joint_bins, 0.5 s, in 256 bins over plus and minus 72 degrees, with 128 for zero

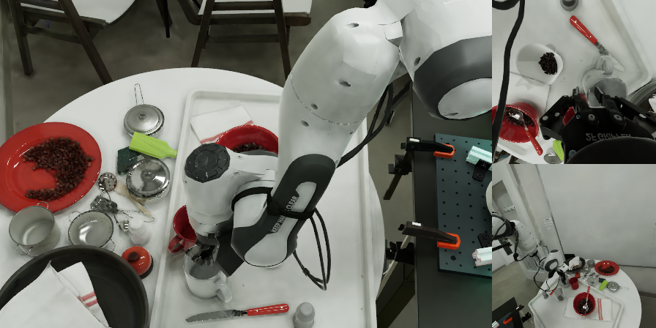R joints 15 51 -3 -112 7 162 45, 565 121 83, 0 -1 -100, 60 80 0, 38. Camera 441 567 1132, 8 -53 -84, -99 -14 0

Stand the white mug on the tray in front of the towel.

128 128 128 128 128 128 128 104
